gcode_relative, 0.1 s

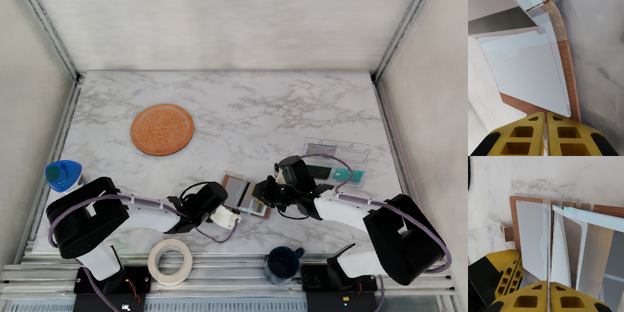R 232 -82 44, 30 67 -68, -22 -65 -73, 0. L 239 25 13, 60 -33 -73, -57 46 -68, 0. Camera -164 -6 944, 51 -2 -86, -1 -100 1

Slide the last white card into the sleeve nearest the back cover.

T1 G91 G1 X0.2 Y0.3 Z1.2 A-0.4 B0.2 C0.2 S0.0
